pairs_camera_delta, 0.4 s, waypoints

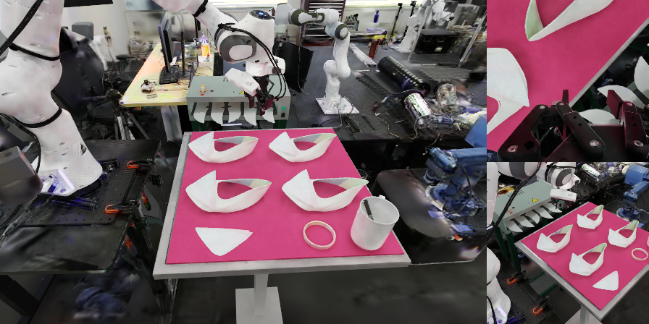R 53 -204 1029, 0 65 76, -66 -57 49, 56. Camera 632, 0 -78 -63

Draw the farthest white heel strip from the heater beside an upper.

position x=+37 y=-23 z=+50 rotation rx=+1.8 ry=-19.3 rz=-23.4 grip=+1
